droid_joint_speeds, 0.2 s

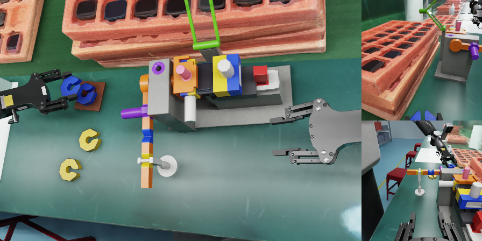R joints 59 76 -108 -94 61 -42 60, 247 -154 160, -10 97 -21, 99 10 0, 39. L joints -31 77 77 -77 -61 -34 -50, 363 299 85, 37 -83 -42, -91 -41 0, 50. Camera 149 -197 696, 21 34 -92, 8 -94 -34

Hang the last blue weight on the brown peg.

[0.00, 0.00, 0.00, 0.00, 0.00, 0.00, 0.00, 0.44, 0.02, -0.12, 0.02, 0.12, 0.07, 0.00, 0.04, 0.57]
